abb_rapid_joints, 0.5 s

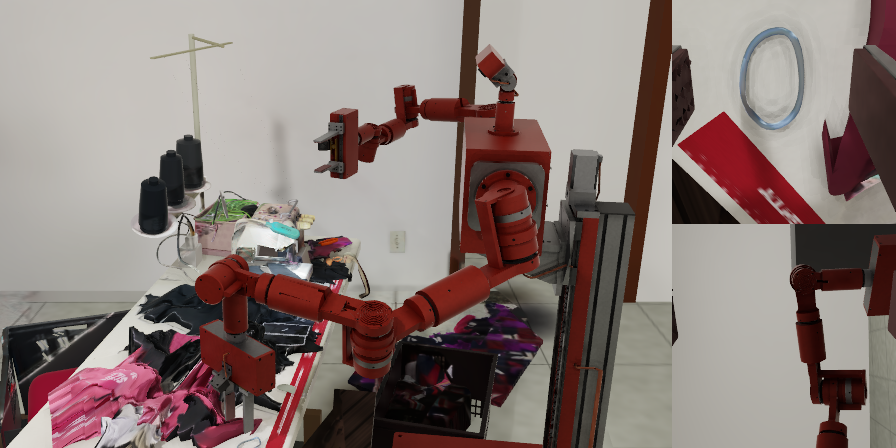R joints -11 47 5 -113 157 2 14, 415 -60 423, 32 95 0, 0 0 -100, 65. L joints 15 50 -25 -55 108 -96 115, 476 508 71, 1 -1 -100, 80 -61 2, 47. Camera 124 1705 904, 13 -93 -34, -99 -14 0
T_ROB_R: MoveAbsJ [-11.0,47.3,4.6,-112.7,157.1,2.1,14.4], vmax, fine, tool0;
T_ROB_R: g_MoveTo 65.1;
T_ROB_L: MoveAbsJ [14.7,50.4,-25.3,-55.4,107.9,-95.5,114.9], vmax, fine, tool0;
T_ROB_L: g_MoveTo 46.8;

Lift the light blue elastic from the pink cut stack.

T_ROB_R: g_MoveTo 65.4;
T_ROB_L: MoveAbsJ [21.8,50.9,-24.7,-57.9,109.7,-89.5,111.4], vmax, fine, tool0;
T_ROB_L: g_MoveTo 45.1;
